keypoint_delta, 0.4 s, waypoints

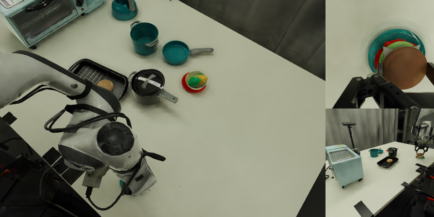R -93 798 167, 0 100 0, 15 0 99, 67. Camera 845, -1 89 45, 100 1 0

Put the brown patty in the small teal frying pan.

R519425620523504579524488494
